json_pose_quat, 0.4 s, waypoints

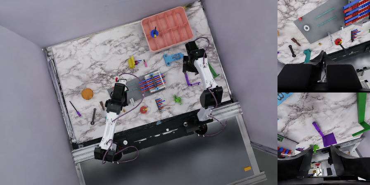R 326 -329 103, -13 -8 -99, -36 -92 12, 60. L 272 134 168, 21 -21 -96, -31 -94 14, 0. Camera 228 49 1462, 5 -1 -100, -29 -96 0
{"right": {"position": [0.326, -0.329, 0.103], "rotation": [0.053, 0.979, -0.188, -0.056], "gripper": 0.060}, "left": {"position": [0.272, 0.134, 0.168], "rotation": [0.087, 0.978, -0.148, 0.118], "gripper": 0.000}}

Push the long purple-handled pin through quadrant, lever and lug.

{"right": {"position": [0.343, -0.321, 0.085], "rotation": [0.002, 0.995, -0.005, -0.095]}, "left": {"rotation": [0.088, 0.978, -0.147, 0.121]}}
